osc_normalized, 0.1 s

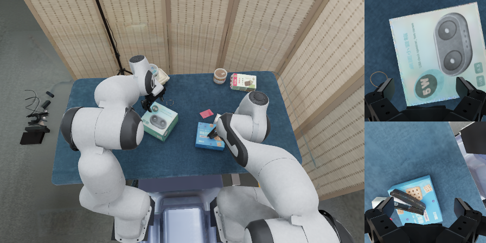R 328 -234 221, 3 5 -100, -90 43 -1, 85. L 524 162 143, -13 -17 -98, -77 64 -1, 85. Camera -101 9 1168, 46 0 -89, 2 -100 1

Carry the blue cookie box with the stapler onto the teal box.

[0.000, 0.005, -0.027, 0.006, -0.004, -0.045, -1.00, -0.014, -0.069, -0.008, 0.006, -0.005, -0.015, -1.00]
